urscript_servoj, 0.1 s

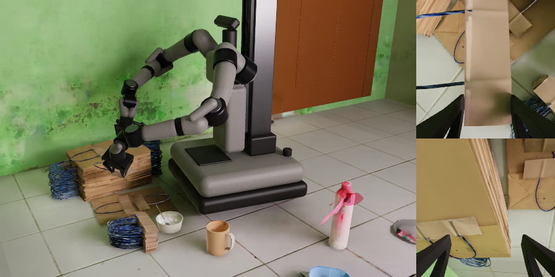R joints -49 51 -62 -108 -59 -35 -69, 473 -149 237, 24 -15 -96, 5 99 -14, 71. L joints -37 40 -41 -83 -19 -23 -70, 529 119 220, -5 -42 -91, -76 60 -24, 47. Torso joints 11. Base. Camera 744 1681 921, -33 -88 -34, -94 35 0
servoj([-0.8603, 0.8861, -1.0872, -1.8884, -1.0335, -0.6022, -1.2024]) # right
rq_move(54) # right
servoj([-0.6424, 0.7015, -0.7209, -1.4541, -0.3371, -0.4068, -1.2225]) # left
rq_move(123) # left
set_torso([0.011])
set_base([0.000, 0.000, 0.0000])

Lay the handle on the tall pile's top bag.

servoj([-0.8707, 0.8648, -1.1053, -1.8970, -1.0655, -0.6533, -1.2024]) # right
rq_move(50) # right
servoj([-0.6833, 0.6126, -0.7217, -1.4097, -0.3783, -0.4427, -1.2774]) # left
rq_move(138) # left
set_base([0.000, 0.000, -0.0007])
